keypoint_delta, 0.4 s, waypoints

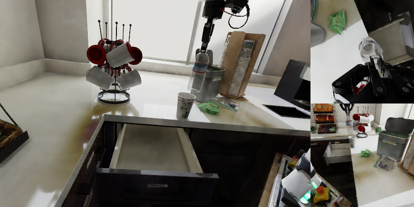R 206 26 664, 0 100 5, -38 5 -93, 16. Camera 369, 5 41 91, 99 -12 0

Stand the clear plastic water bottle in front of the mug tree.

R499494500492501473505498501
